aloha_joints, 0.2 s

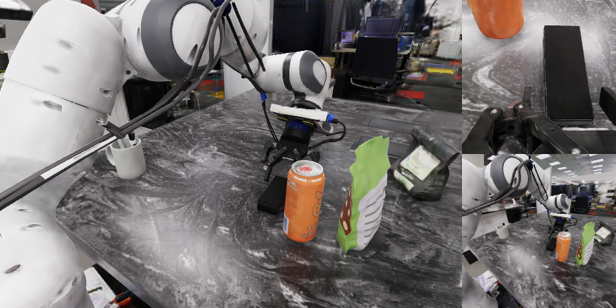R joints 1 34 -6 -82 -8 72 -18, 501 -86 25, -71 -14 -69, -20 98 1, 75. Camera 15 -350 397, 66 59 -47, 65 -76 -3
[0.010, 0.600, -0.102, -1.423, -0.138, 1.259, -0.321, 0.84]

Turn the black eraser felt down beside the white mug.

[0.012, 0.588, -0.101, -1.454, -0.135, 1.301, -0.312, 0.40]
